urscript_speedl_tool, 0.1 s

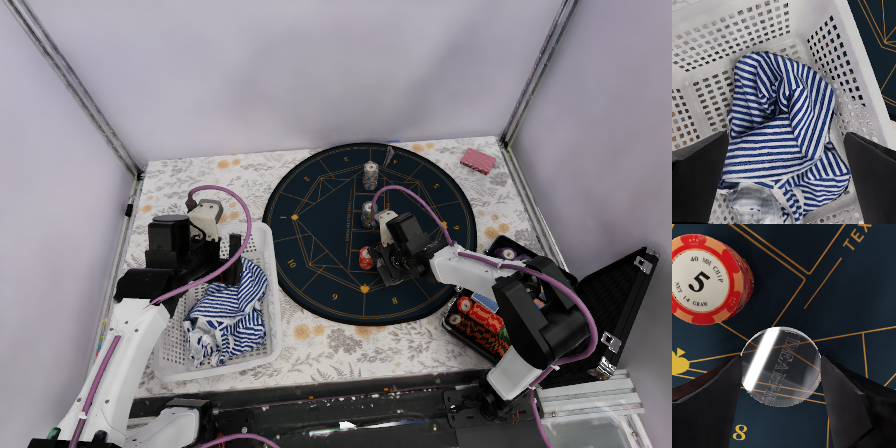R 117 904 444, -29 83 47, 86 1 51, 59. L -265 745 384, 16 71 69, 98 -3 -19, 88. Camera 930, -2 84 54, 100 2 0

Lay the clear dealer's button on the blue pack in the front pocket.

speedl(in_tool([-0.047, 0.128, -0.153, -0.24, -0.05, 0.35]), a=5) # right
rq_move(121) # right
speedl(in_tool([0.000, 0.000, 0.000, 0.00, 0.00, 0.00]), a=5) # left
rq_move(0) # left
